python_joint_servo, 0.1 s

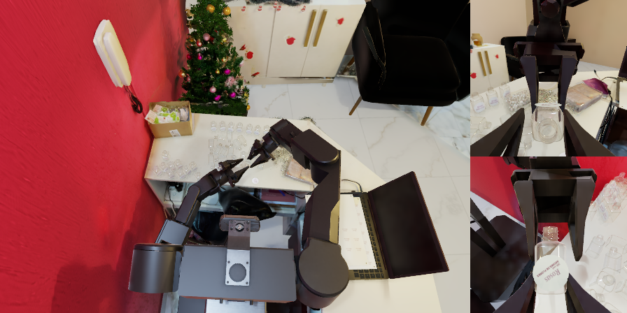R joints -77 13 106 -44 7 68 -68, 473 -42 131, -50 68 -53, 81 59 -1, 27. L joints 13 -9 -19 87 17 -35 -6, 458 -14 145, 58 -81 4, -81 -58 -1, 39. Camera -93 6 1211, 48 1 -88, 4 -100 1
right.servo_j([-1.352, 0.221, 1.843, -0.760, 0.115, 1.194, -1.195])
right.gripper.move(0.027)
left.servo_j([0.226, -0.150, -0.339, 1.525, 0.292, -0.615, -0.106])
left.gripper.move(0.039)

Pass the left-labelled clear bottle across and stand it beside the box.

right.servo_j([-1.352, 0.221, 1.843, -0.760, 0.115, 1.193, -1.194])
right.gripper.move(0.024)
left.servo_j([0.226, -0.150, -0.339, 1.525, 0.293, -0.615, -0.105])
left.gripper.move(0.032)
